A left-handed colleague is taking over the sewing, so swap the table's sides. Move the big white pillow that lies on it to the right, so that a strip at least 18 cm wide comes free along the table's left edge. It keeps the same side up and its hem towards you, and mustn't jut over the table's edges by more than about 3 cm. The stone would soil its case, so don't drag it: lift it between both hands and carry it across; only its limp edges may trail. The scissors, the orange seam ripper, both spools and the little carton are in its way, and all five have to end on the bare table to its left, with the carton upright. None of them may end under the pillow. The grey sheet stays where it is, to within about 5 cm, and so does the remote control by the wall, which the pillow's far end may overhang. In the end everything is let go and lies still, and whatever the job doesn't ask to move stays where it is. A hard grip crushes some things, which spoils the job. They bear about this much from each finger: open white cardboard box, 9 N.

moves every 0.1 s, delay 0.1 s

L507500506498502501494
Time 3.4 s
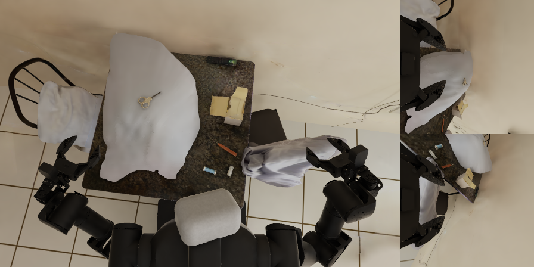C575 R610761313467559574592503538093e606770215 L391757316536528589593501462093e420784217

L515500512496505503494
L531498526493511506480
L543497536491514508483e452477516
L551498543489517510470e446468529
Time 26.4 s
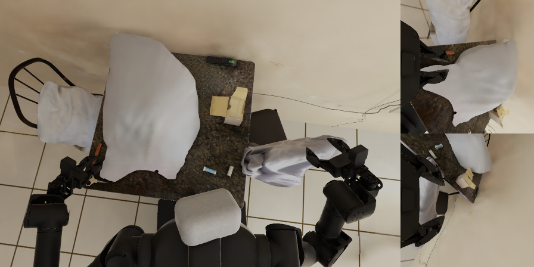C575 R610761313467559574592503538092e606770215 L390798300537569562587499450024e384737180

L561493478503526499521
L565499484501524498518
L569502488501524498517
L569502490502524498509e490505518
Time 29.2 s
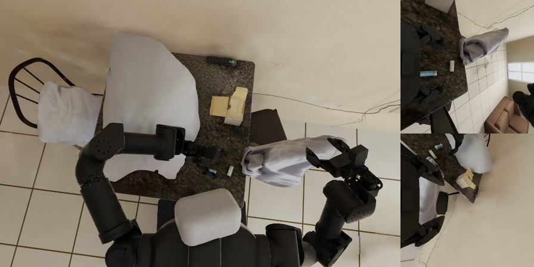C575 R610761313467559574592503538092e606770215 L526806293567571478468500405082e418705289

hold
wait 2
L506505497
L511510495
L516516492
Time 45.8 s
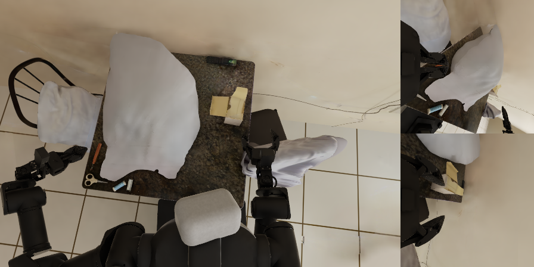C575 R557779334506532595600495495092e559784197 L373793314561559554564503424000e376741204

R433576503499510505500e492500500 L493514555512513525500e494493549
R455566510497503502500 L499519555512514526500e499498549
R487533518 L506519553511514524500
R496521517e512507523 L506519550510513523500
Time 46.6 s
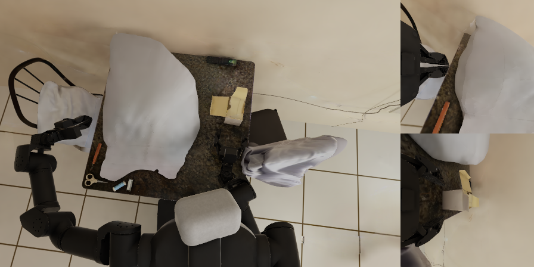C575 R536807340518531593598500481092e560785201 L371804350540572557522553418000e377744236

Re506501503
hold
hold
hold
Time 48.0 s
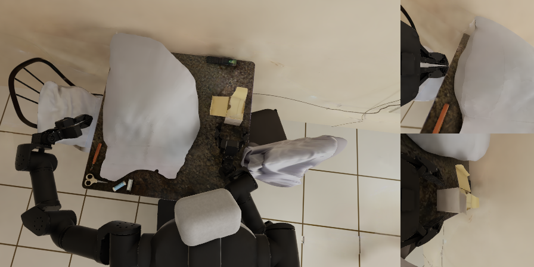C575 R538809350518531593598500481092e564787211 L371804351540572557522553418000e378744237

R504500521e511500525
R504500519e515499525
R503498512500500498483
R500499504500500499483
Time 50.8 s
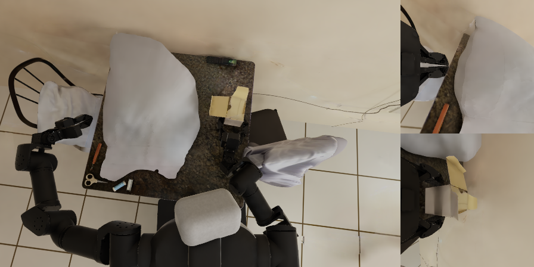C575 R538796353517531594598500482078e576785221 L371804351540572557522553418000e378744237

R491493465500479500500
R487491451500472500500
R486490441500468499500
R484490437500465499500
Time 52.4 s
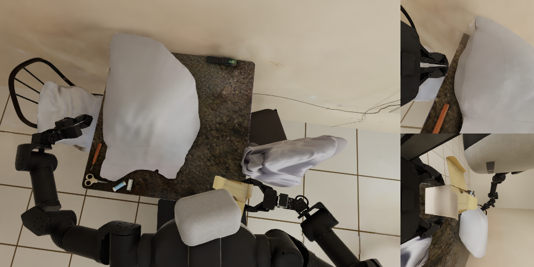C575 R536799265408531522523499597078e624732187 L371804351540572557522553418000e378744237

R500525500
R500518500e493517499
R500508501500500500514e494511496
R499502502500501501514
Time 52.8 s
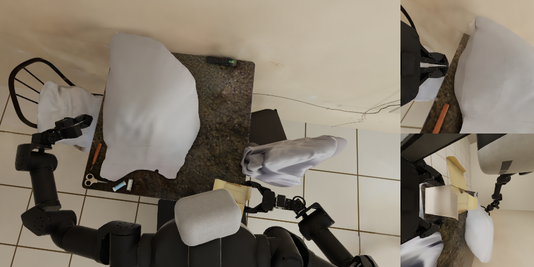C575 R536808264407531521522500598079e623738189 L371804351540572557522553418000e378744237

R500500501500500500511
R500500499500500500505
hold
hold
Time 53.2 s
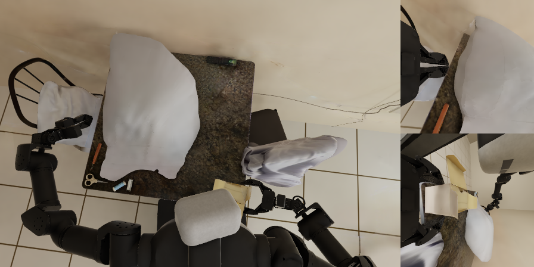C575 R536809264407531521522500597091e623739189 L371804351540572557522553418000e378744237

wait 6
R509499498
R517497496
R532496494
R542494491
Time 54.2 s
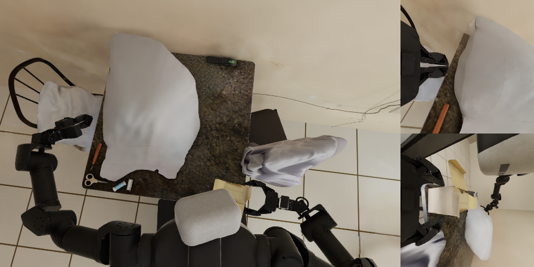C575 R541807263407530521522500598091e623736187 L371804351540572557522553418000e378744237

R540481495498499493500
R533466500497498487500e501457480
R524448505498494482500e494455474
R521440510498494478500
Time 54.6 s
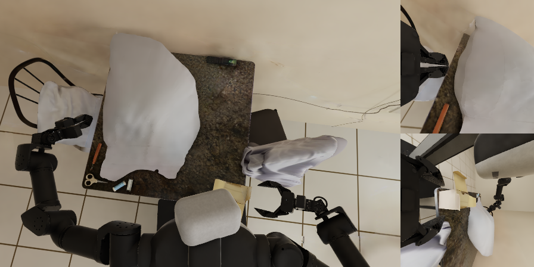C575 R555797261411542517519501598091e624724183 L371804351540572557522553418000e378744237

R508444528499495478500
R498454542499497480500
R485472553500499486500
R477487561502501491500
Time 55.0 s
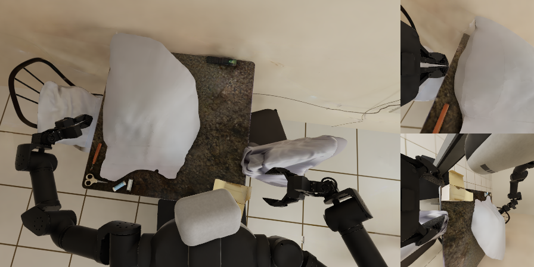C575 R558779274426566511517502599091e626714187 L371804351540572557522553418000e378744237

R473498560500502493500e521504581
R472500560500503493500e512499585
R470503560500503493500
R470507559500503493500
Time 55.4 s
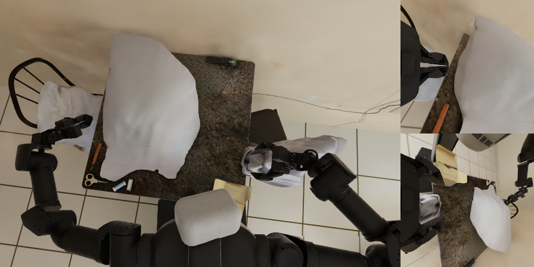C575 R548778298434574514522501598091e633714218 L371804351540572557522553418000e378744237

R469511557504499497500
R468513556509495500500
R469523551510494501500
R467526549511493502500
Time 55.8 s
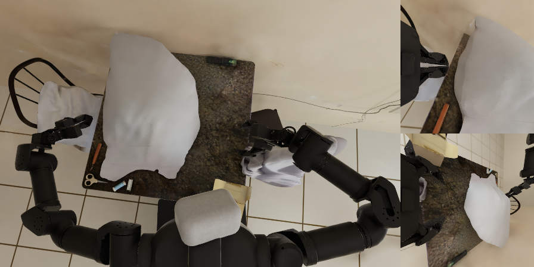C575 R534782323436574520519490598091e628711246 L371804351540572557522553418000e378744237

R467530547510493502500
R467531547510494502500
R467532546511494502500
R467532546511494502500
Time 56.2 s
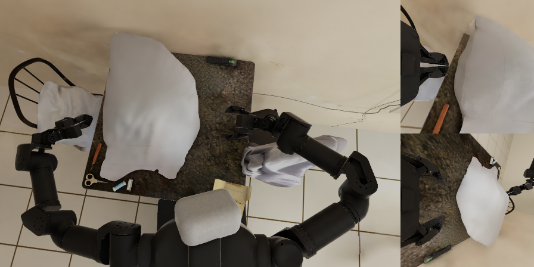C575 R520792343431568525510474596091e617717264 L371804351540572557522553418000e378744238

R472530535508495502500e466520531 L503507503
R478527525506497501500 L506515506
R484527515503499499500 L509522509
R485527508 L509524511
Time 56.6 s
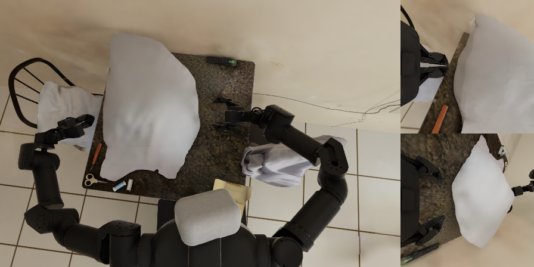C575 R509802356427563529504463593091e605725276 L373808352539572557521553418000e380746240

R486523503 L509522510
R489520502 L508519509
R494511501 L504510505
R498505500 L501503502
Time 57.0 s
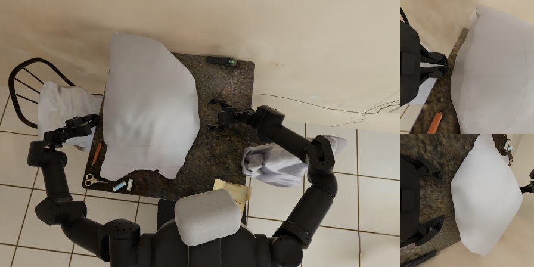C575 R503810358428563528504463593091e599729279 L376816356540572557521553418000e384750245

hold
hold
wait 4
R493500500 L506500501
R485500500 L512500501
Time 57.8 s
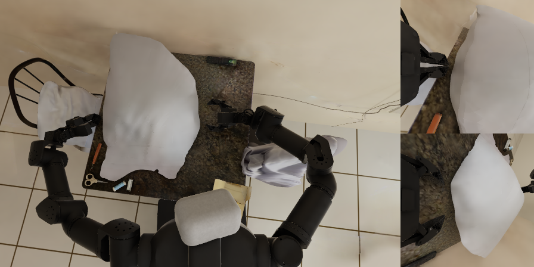C575 R503811358428563529504463593091e598730280 L376816356540572557522553418000e384750245

R478499500 L519499500
R475498500 L520498500
R475498500 L523498500
R475499500 L524499500
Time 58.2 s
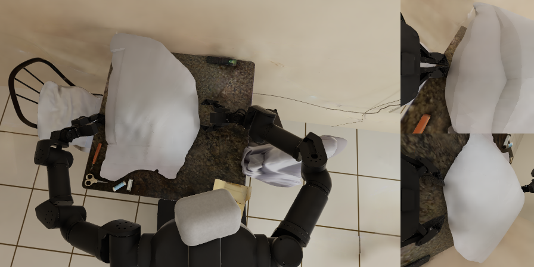C575 R495811358428563529504463593091e593730282 L382817356539572557522553418000e383751241

R474499500 L525499500
R473499499 L525499499
R472499498 L526499499
R471499497 L527500499
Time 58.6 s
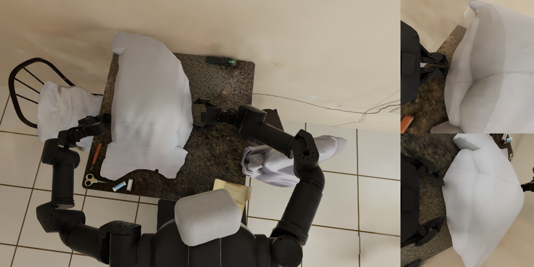C575 R486811359429564529504462593093e587731285 L390816357538572558523553418000e382752237

R473499496 L526500499
R473497496 L527499499
R480495493499497502500 L522495500
R483492489499496502500 L521492499501503498500
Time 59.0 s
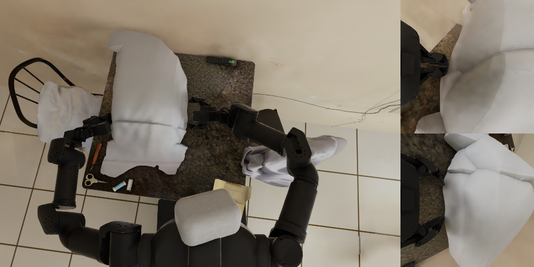C575 R480812361430564531506462592093e583732287 L393817357536573558524553418000e382752235

R483481487499497503500 L520482498501504497500
R483470486499497503500 L520472498501504497500
R482458487500496503500 L519460499503504497500e495495492
R481451488501496504500 L518456498503504498500e494493490
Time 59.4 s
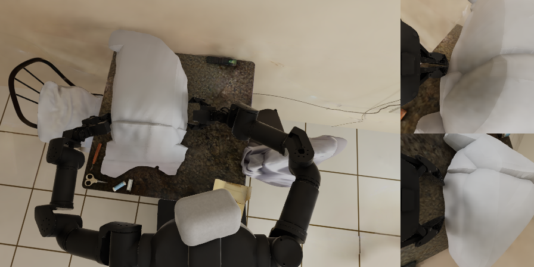C575 R481808360431566530506463593093e584729287 L394812355535574557524552418000e380750234

R480451486501496504500 L518456497503504498500
R480452485501496504500 L518457495502504497500
R480459485501496504500 L518465495502504497500
R481465486501496504500 L518471496502504498500
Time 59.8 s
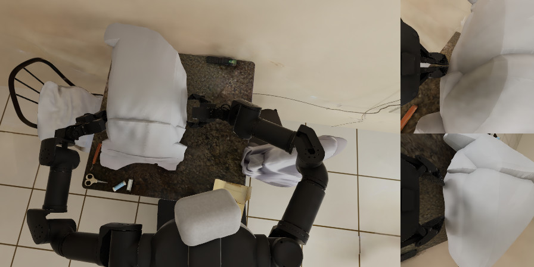C575 R480795358431565531506463593093e588722287 L393798354535574558524552418000e377746230

R482476487500496503500 L519483497502504498500
R482483489500496503500 L520489499502505498500
R482487489500496504500 L520493499501505497500
R482487489500496504500 L519493500501504497500
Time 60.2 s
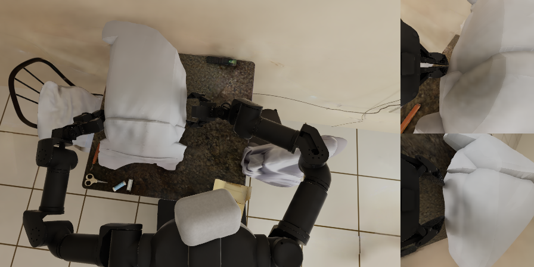C575 R480791357431566531506463593093e589719287 L393794353535574558524553418000e376744229

R482487489500496504500 L519493499502504497500
R481487489500496504500 L519494499502504497500
R481487489500496504500 L519493500501504497500
R482488489501496504500 L519493500501505497500
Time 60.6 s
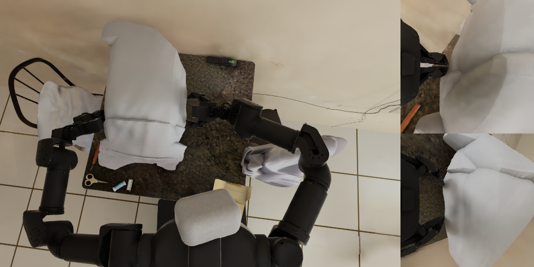C575 R480791357431565531506463593093e589719287 L393794353535574558524553418000e376744229

R482488489501496504500 L519493500502505498500
R482488488500496503500 L519495499501504498500
R482488489500496503500 L519494499501504497500
R482488489500496503500 L519494499502504497500
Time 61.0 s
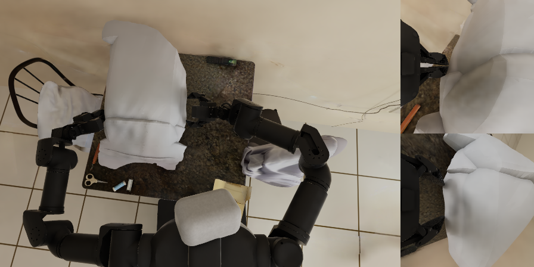C575 R480791357431565531506463593093e589719286 L393794353535574558524552418000e376744229

R481488489500496504500 L519493499502504498500
R481488489500496504500 L519493499501504498500
R482488489500496504500 L519492500501505498500
R482487490500496503500 L519493500502505497500
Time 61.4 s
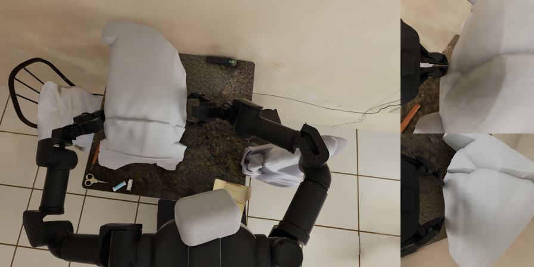C575 R480791357431565531506463593093e589719286 L393794353535574558524552418000e376744229

R481487489500496503500 L519494499502504497500
R481487489500496504500 L519494499501504497500
R481487490501496504500 L519493500501504497500
R482487490501496504500 L519493500502504497500
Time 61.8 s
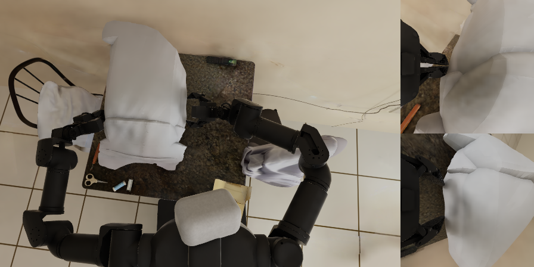C575 R480791357431566531506463593093e589719287 L393794353535574558524553418000e376744229

R481488489500495504500 L519495499501504497500
R482488489500495504500 L519494499501504497500
R482488489500496503500 L519494499501504497500
R482488489500496503500 L519494499502504497500
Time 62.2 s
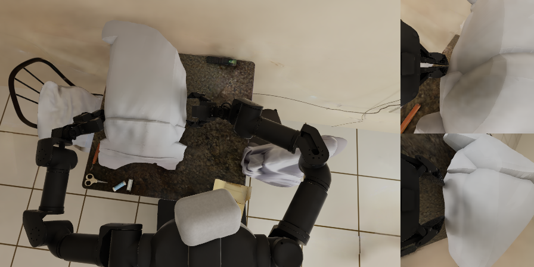C575 R480790357431565531506463593093e589719287 L393794353535574558524553418000e376744229

R481488489500496503500 L519494499502504498500
R481488489501496504500 L519493500502504498500
R481488489501496504500 L519492500501505498500
R481488489500496504500 L519492500501505497500
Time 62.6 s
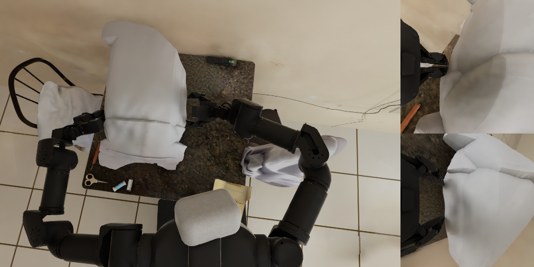C575 R480791357431565531506463593093e589719287 L393794353535574558524553419000e376744229

R481488488500496504500 L519494499501504497500
R481488488500496504500 L519495499501504497500
R482488488500496503500 L519494499502504497500
R482487489500496503500 L519494500502504497500
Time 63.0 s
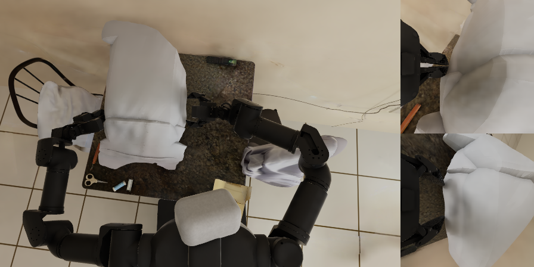C575 R480791357431565531506463593093e589719287 L393794353535574558524552418000e376744229

R482487489500496504500 L519493500502504497500
R482488489500496504500 L519493500502504497500
R482488489500496504500 L519493500502504497500
R482488489500496504500 L519493500501504498500
R482488489500496504500 L519493500501504498500
R482488490500496503500 L520493500502505497500
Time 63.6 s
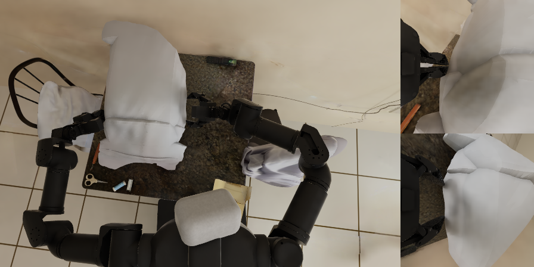C575 R480791357431565531506463593093e589719287 L393794353535574558525552418000e376744229

R482488490500496503500 L520493499502505497500
R482488489500496504500 L519493499502504497500
R481487489500496504500 L519493500501504497500
R482487489501496504500 L519493500501504498500
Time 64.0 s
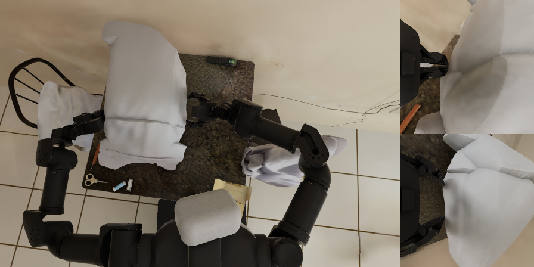C575 R480791357431565531506463593093e589719287 L393794353535574558524552418000e376744229

R482487489501496504500 L519493500502504498500
R482488489500496503500 L519494499502505498500
R482488489500496503500 L519493499501505497500
R481488489500496504500 L519493499501504497500
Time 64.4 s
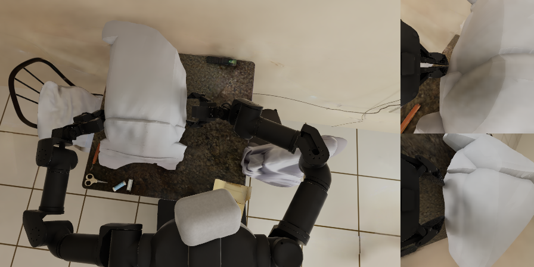C575 R480791357431565531506463593093e589719286 L393794353535574558524553418000e376744229

R481488489500496504500 L518494500502504497500
R481488489500496504500 L519494500502504498500
R481487490500496504500 L519493500502504498500
R481487490500496503500 L519493499501504497500
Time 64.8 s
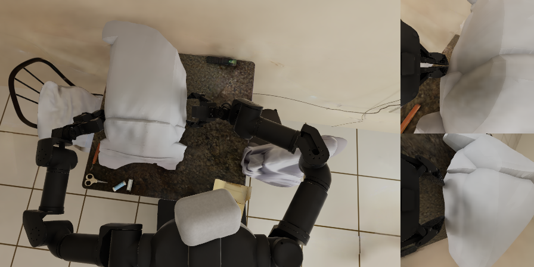C575 R480791357431565531506463593093e589719286 L393794353535574558524553418000e376744229

R481487489500496503500 L519493499501504497500
R481487489501496504500 L518493500502504497500
R481487489501496504500 L518493500502504497500
R481488489500495504500 L519493499501504497500
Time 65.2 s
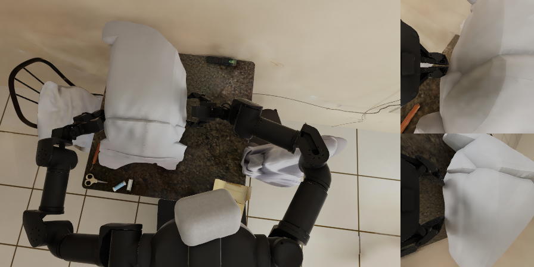C575 R480791357431565531506463593093e589719286 L393794353535574558524553419000e376744229

R481488489500495504500 L519494499501504497500
R490488487500497503500 L529494499502505498500
R498489486500498503500 L539493499502506498500
R513490483500498503500 L557494497501507497500
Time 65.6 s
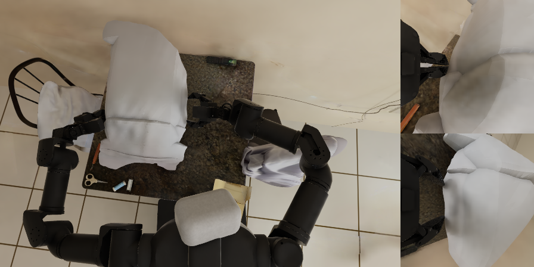C575 R482790357431565531507463593093e592719285 L395794353535574558524553419000e376744229

R523490481501499504500 L568494496501508497500
R529490480501499504500 L574493495502510497500
R529489480500499504500 L574493495502510497500
R529489480500499503500 L574493494501509497500
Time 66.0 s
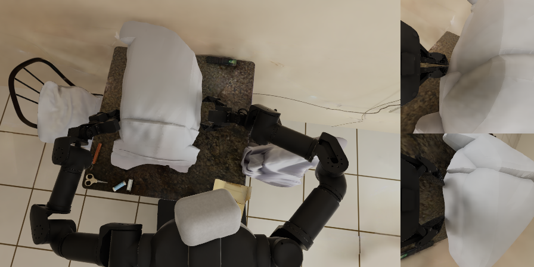C575 R499791353432565534511463592093e604718278 L412794353537574557521553418000e378747230

R529489481501499503500 L574493493501509496500e514520511
R529489481501499504500 L574493493501510496500e516521512
R529489481500500504500 L574493492501509496500
R524493483501500503500 L569496492501509497500
